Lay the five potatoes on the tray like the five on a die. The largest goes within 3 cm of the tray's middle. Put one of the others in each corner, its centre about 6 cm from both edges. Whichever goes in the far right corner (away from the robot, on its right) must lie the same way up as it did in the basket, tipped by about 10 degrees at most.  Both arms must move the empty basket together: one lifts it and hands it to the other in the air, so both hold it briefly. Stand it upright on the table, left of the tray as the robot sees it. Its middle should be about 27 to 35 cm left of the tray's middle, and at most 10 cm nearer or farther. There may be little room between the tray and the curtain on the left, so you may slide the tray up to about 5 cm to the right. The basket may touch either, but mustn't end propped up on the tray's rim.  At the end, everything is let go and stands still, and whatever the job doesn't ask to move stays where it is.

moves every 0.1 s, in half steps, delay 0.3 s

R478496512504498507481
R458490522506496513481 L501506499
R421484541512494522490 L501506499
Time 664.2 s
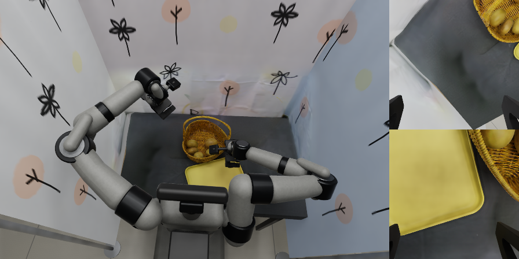C559 R547766363498600504503496600089e601682306 L467699390502596529571519432089e420648318

R394480552514492531500e485526546 L501504499
R385480552514490533500e482526549 L501504499
R399480552514492531500 L500504497
R424480541512494522500
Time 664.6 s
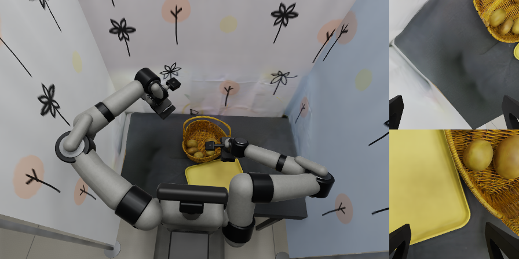C559 R533764370483598511500489599069e600685310 L467699390502596529571519432089e420648318

R449492521505496514500
R476502503500498506500
R491498502e494492505
Re497488503
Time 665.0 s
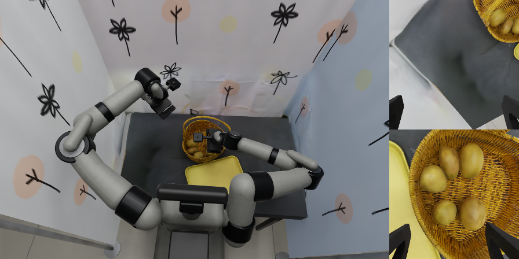C559 R519761378468593518498481598069e598690316 L467699390502596529571519432089e420648318

hold
R498496504
R497498503
hold
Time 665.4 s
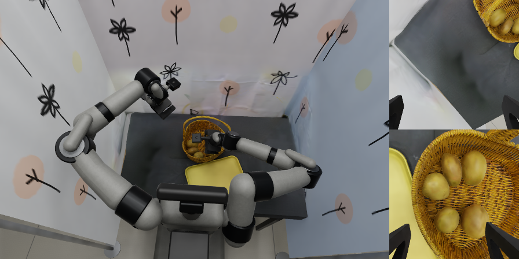C559 R518761378467593518499481598069e597690317 L467699390502596529571519432089e420648318

hold
hold
hold
hold
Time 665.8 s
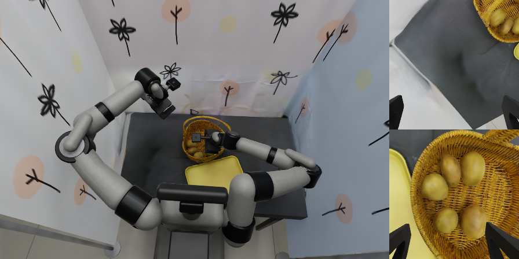C559 R517761378467593518499481598069e597690318 L467699390502596529571519432089e420648318

R505506506499490493515
R509512513499480484515
R516518524501470475509
R514518525503464470500
R514518528503462470500
R513518529502462469500
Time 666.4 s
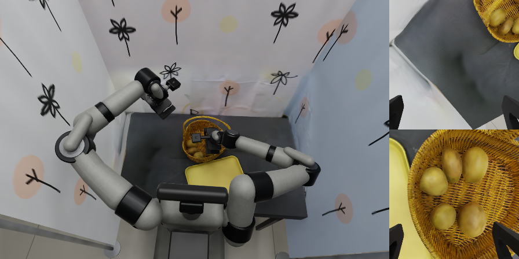C559 R519764380474596513485482597083e594688320 L467699390502596529571519432089e420648318

R514520528502464469500
R513520526502462469500
R513520526502462469500
R516520526502464469500
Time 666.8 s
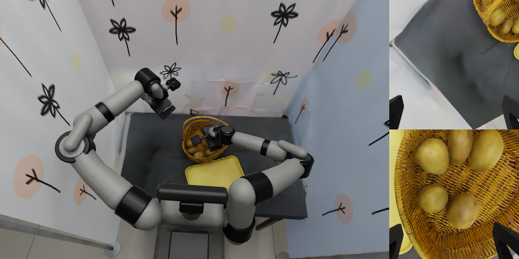C559 R523768386492599509457488590083e589686326 L467699390502596529571519432089e420648318

R510514520501472477500
R508510515501480483500
R505504509502490490500
R501502501502496496500
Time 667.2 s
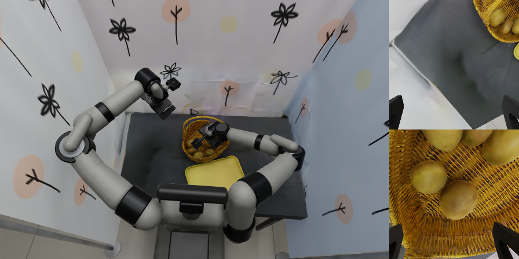C559 R525772390508599510436498577083e584685330 L467699390502596529571519432089e420648318

hold
hold
R504520507
R505540512500502497500
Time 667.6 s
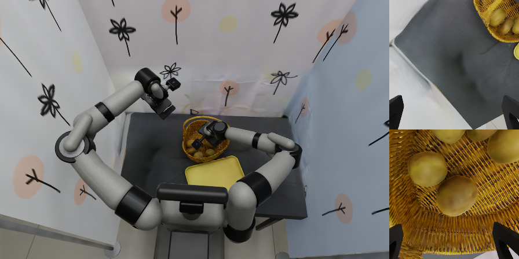C559 R526773391511599511433500574083e582685332 L467699390502596529571519432089e420648318

R506564516497504497500
R502580514496504498500
R504574513
R501562510
R504556510
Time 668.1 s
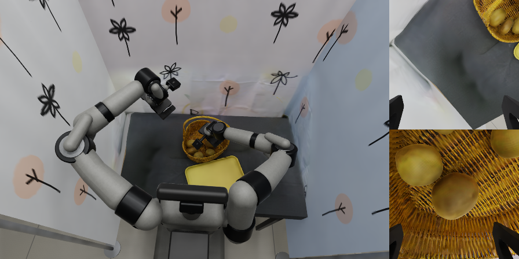C559 R528782396515598510435502576083e580690335 L467699390502596529571519432089e420648318

R507556510
R504538507
R498520504
R494508505501500501495
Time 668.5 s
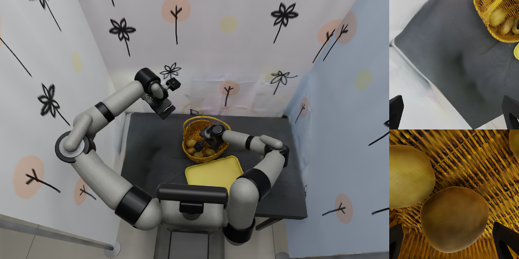C559 R530794398515598509435503576083e577697337 L467699390502596529571519432089e420648318

R496504504503500500495
R499504501501500501490
R499502501501500501490
R499502499500502500490
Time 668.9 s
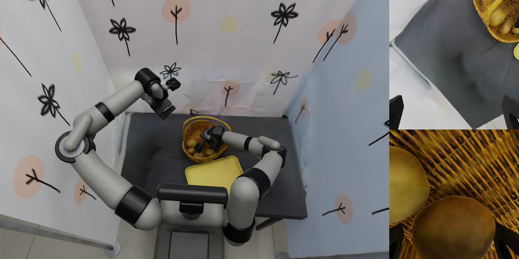C559 R530796398515598509434503575078e576699337 L467699390502596529571519432089e420648318

R499502499500502500490
R500502500500500500490
R499502499500500500490
R499502499500500500490
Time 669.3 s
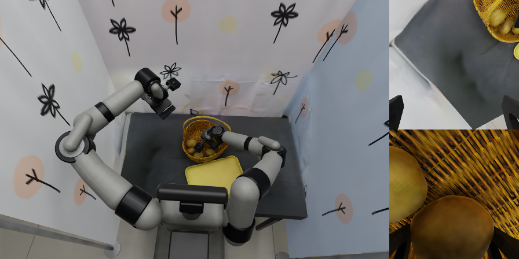C559 R530796398515598509435503576065e576699337 L467699390502596529571519432089e420648318

R499502499500500500495
R501502499500500500495
R501502499500500500495
R501502499500500500505
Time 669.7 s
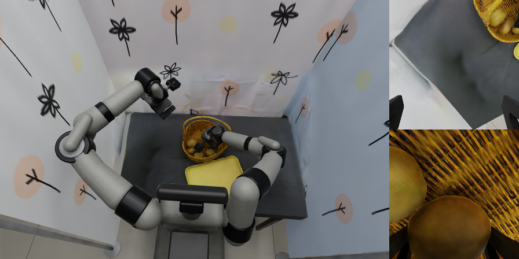C559 R530796398515598509435503576062e576699337 L467699390502596529571519432089e420648318

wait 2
R490480495
R479458492
R470424479
R473398473
R482392462
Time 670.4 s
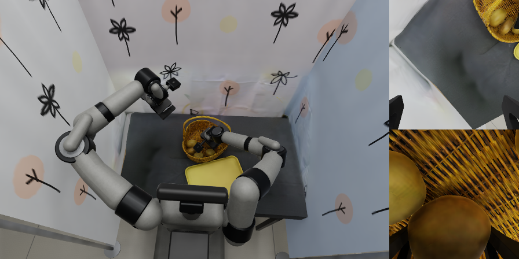C559 R527794397514599509434502575062e577697337 L467699390502596529571519432089e420648318

R491398451
R514434417499498501500
R533460393498496504500
R548492377
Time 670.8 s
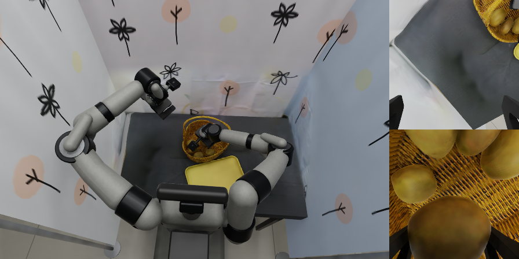C559 R521777391513599510434501575062e580689334 L467699390502596529571519432089e420648318

R549504375497506500500
R545520385502506496500
R545534395506506495500
R531558427504504496500
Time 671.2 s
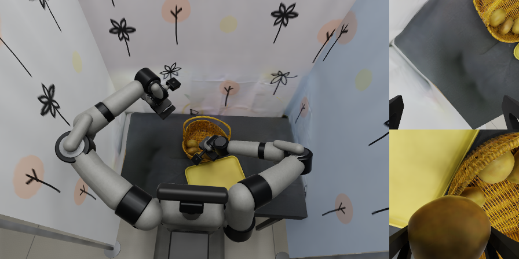C559 R526771367511599507433502574062e588680324 L467699390502596529571519432089e420648318

R516572458
R505578490
R502580485
R497560494
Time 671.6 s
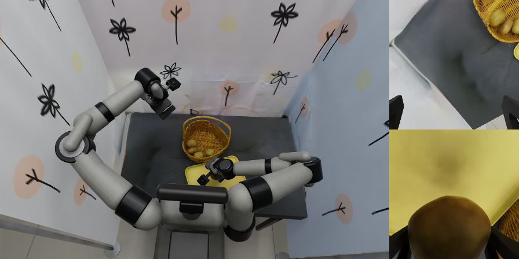C559 R534782349514598510435501576062e592680317 L467699390502596529571519432089e420648318

R496542498e486528520
R499524499
R500512500
R501506499499502499522
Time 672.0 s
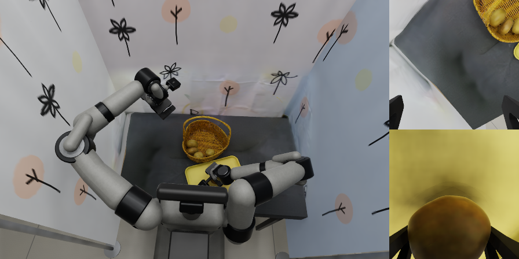C559 R534795347514598510435502576062e591689321 L467699390502596529571519432089e420648318

R501504499499502499522
R501502499499500499515
R504502496
R503500497
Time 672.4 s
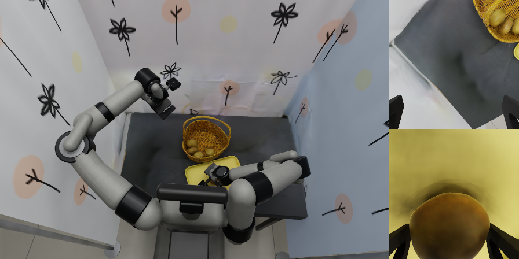C559 R534796347514598511434501575075e590690323 L467699390502596529571519432089e420648318

R503500497
hold
hold
hold
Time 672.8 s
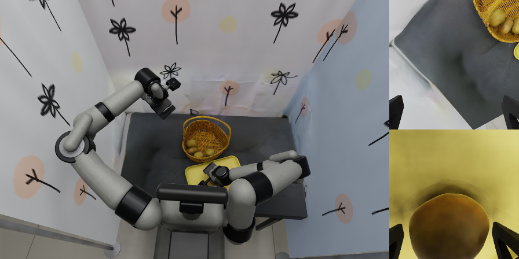C559 R533796347514598510435502576082e589690323 L467699390502596529571519432089e420648318

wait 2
R497476497 L516520497501510501475
R493452495 L530538492503518500475
R493414498501504501500 L555570483504532502486
R503396500501508501500 L563586481505540503500e499516514
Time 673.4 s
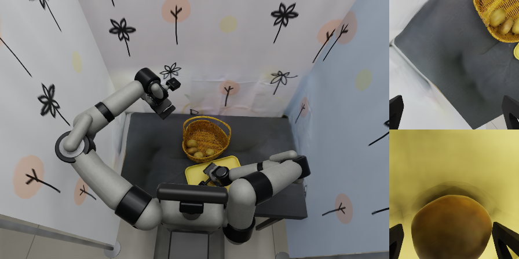C559 R534796347514598510435502576082e590689322 L467699390502596529570520432084e420648318

R525418510498522510495 L575596476503546503500e506518522
R543448521498536518495 L575590479504548504500
R563478522496544520494 L584578483506552500500
R560492513492546521500e525476438 L578590479500550500500
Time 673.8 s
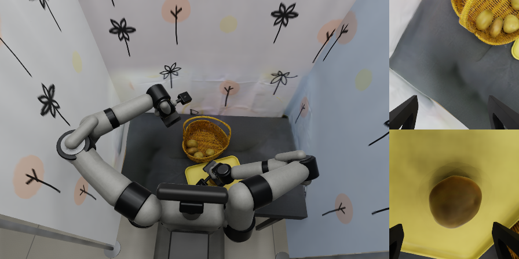C559 R532779345511599507438501579081e593679315 L478717386506595530549523416063e419653322

R555496513493544522500e517478447 L571588480499548501500
R563494522496544520500 L572582481497550503500
R562492525497546521500 L572574484497550503500
R562498515493546522500 L569570484497550503500
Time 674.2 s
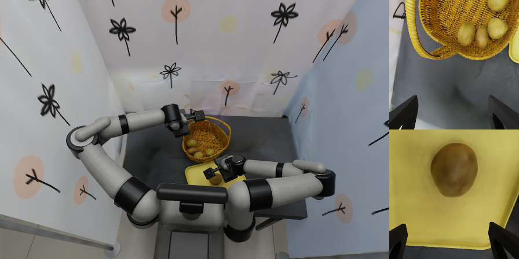C559 R541777348499600500462499592075e598674304 L491730384515594531521527406063e420659329

R562498515493544522500 L560564492497550503500
R563496519495544521500 L556562493497550503500
R561498518492544521500 L551556497498548504500
R561498518492544521500 L547554496498548504500
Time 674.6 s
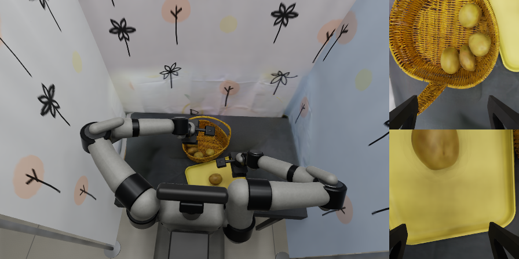C559 R554775353481598499496500600075e601671295 L506746381523595521482525405063e426664336

R560496519495544521500 L543550500498550504500
R559496517495544521500 L537548502497550505500
R560496519495544521500 L532544503498548507500
R560496519495544521500 L530540503500548506500
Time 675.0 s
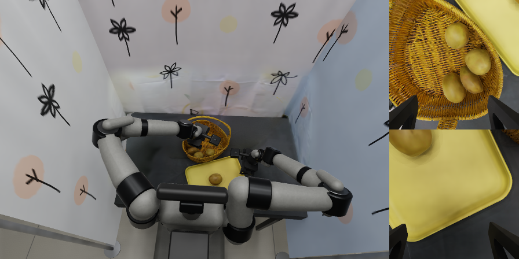C559 R565774356466594502527508596075e602670290 L515757381525596512451523416063e433668341

R547496514495534515500 L525536504500550506500
R535498509495524510500 L518534508498550507500
R515498505500510506500 L515532511498548507500
R506498500 L515530511500548506500
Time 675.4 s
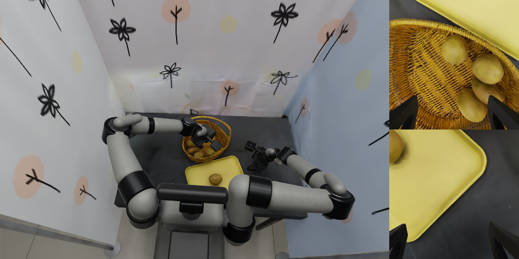C559 R576774360455589510552517584075e602670289 L520764383523597503424520438063e439672345

L515522508500538503500
R504498499 L515514505500526503500
L510508499499512501500
L509502498
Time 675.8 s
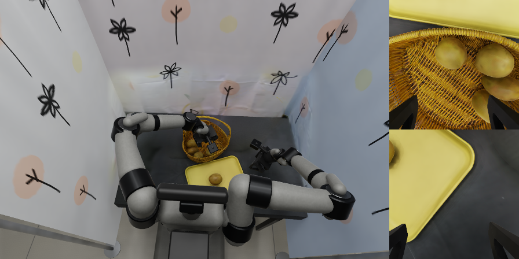C559 R577773361453588512555518582075e602670289 L521770385518598496408515464063e444676348

L506500497
L506500497
L506500497
L506500497
